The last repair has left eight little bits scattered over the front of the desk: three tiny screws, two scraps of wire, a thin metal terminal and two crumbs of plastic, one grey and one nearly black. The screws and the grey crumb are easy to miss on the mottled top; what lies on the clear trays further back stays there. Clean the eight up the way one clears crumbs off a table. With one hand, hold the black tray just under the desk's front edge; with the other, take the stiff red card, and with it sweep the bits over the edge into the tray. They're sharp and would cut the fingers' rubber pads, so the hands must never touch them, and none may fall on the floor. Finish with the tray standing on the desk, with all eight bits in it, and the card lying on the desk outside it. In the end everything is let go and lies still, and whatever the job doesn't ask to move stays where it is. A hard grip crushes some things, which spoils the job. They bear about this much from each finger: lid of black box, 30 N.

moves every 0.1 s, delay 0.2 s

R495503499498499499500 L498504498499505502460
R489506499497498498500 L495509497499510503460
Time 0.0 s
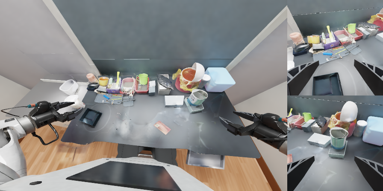C557 R601605286475560576595501531089e590532170 L398602302539558572589497454090e422584198

R477512498494495496500 L490517495498517505473
R469517497491493494500 L488523493497523507493e448472500
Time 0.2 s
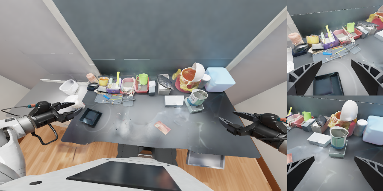C557 R599606286475562575595500531089e591532171 L397604302542559569586499448057e419583199

R458521496488491492500 L485526492496527509500e440465503
R451524495486490491500 L483530487494528510500
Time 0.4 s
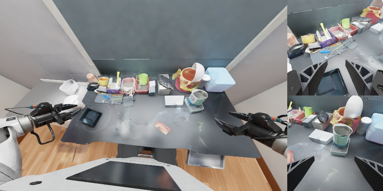C557 R594610285476568569594498535089e593531172 L396607301550561561576503435050e410579199

R443527495485488491500 L483528489495528509500
R440529494484487490500 L483527492496528509500e453464525
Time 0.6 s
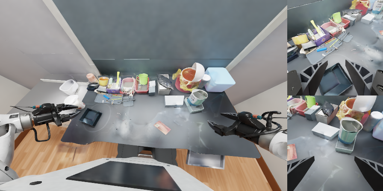C557 R586615284477576560591495541089e597530176 L392614298556567548561505421050e400573202

R439529494484487490500 L483527491495528510500e455461528
R438528495484486490500 L483529488494528510500
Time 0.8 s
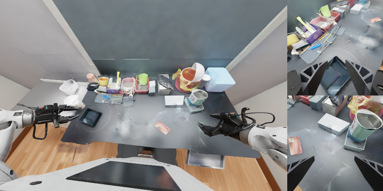C557 R578620283479583552588494546089e601530181 L390618297560570538548507412050e393568206

R438528495484486490500 L483528489495528510500
R440528494484485489500 L482526492496528510500e475471540
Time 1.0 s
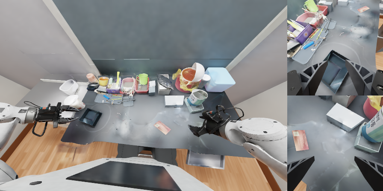C557 R563627282483591537583494555089e611533200 L386625294561577520523507403050e384560213

R449530490483485487500e474464685 L482524493496527509500e479472541
R450534490481485484500e443487668 L482523492496526509500
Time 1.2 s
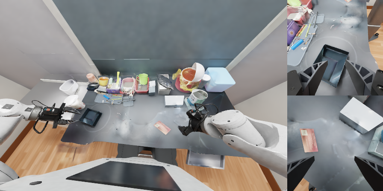C557 R551631282483594528579497561089e615530226 L383631292558581506502506400050e379555221

R446531492483485486500e432509631 L486516496497520507500
R446525494487487491500e434520589 L491510501499513505500
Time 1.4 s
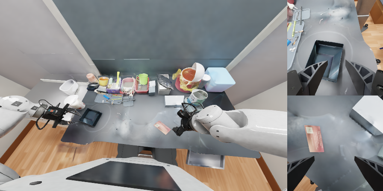C557 R546637281491598515575497566089e609526254 L380637289553584492482502402050e376552228

R464515497493491495500 L496504503500506503500e495487513
R481510500496495497500 L499501502e493481509
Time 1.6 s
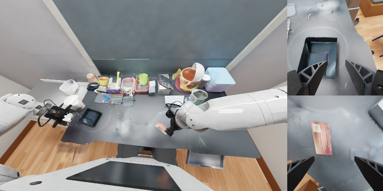C557 R537641280496600506570498572089e601527271 L378638289550586487474500403050e376551231

R491505500498498499500 L496499498
R496502500 L498499499
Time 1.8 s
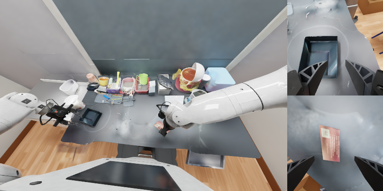C557 R531644279500600501565499576089e592530280 L378639290548587486471500404050e375549234

hold
hold
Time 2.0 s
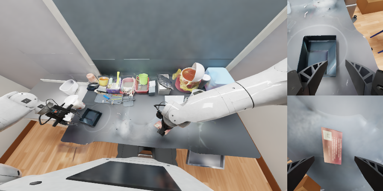C557 R530645279500600501565500576089e591531281 L378639290548587485471500404050e374547234

hold
R498505501499500500477 L500507500500500500481
R496510502499499500477 L500513500500500500482
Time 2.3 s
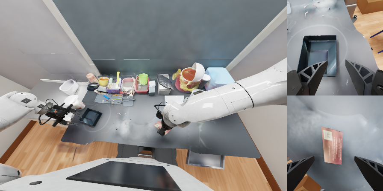C557 R530645279500600500565500576089e590531281 L377639290548587485471500404050e374547234

R493515504500499500487 L503520500500500499490
R491518505 L503524501e504510510
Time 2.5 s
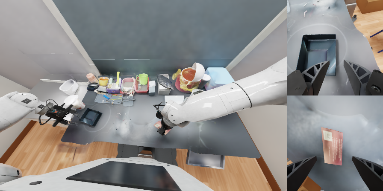C557 R529646280500600500565500576074e590532282 L377641289547587485471499404038e375548235

R492517504500498500500 L504522502e503506511
R493514503 L500517502
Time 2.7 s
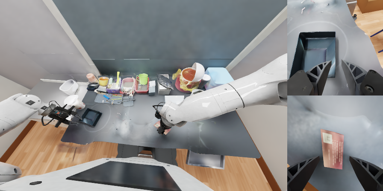C557 R528649281500600500564500577067e588534283 L377645289548587485471500404033e376551236

R496507502 L500509503
R498502501 L502503501
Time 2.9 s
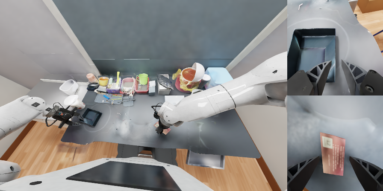C557 R527653281500600500563500577067e585536284 L378649289548587485471499404033e377552238

hold
hold
